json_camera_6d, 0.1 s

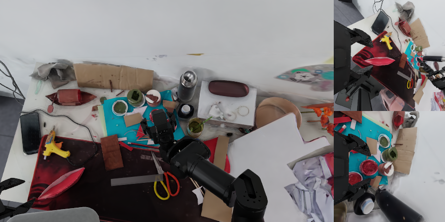R -46 19 1222, -20 -47 86, 96 -27 8, 84. L -496 287 1050, 49 -14 86, 59 78 -21, 71. Camera 1207, 0 -26 -96
{"right": {"position": [-0.046, 0.019, 1.222], "rotation": [-0.191, -0.843, -0.503, 0.961, -0.265, 0.078], "gripper": 0.084}, "left": {"position": [-0.496, 0.287, 1.050], "rotation": [0.635, -0.615, -0.468, 0.594, 0.776, -0.213], "gripper": 0.071}}

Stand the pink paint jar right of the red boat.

{"right": {"position": [-0.045, 0.020, 1.223], "rotation": [-0.202, -0.840, -0.504, 0.959, -0.275, 0.073], "gripper": 0.048}, "left": {"position": [-0.496, 0.287, 1.050], "rotation": [0.635, -0.615, -0.467, 0.594, 0.776, -0.213], "gripper": 0.072}}
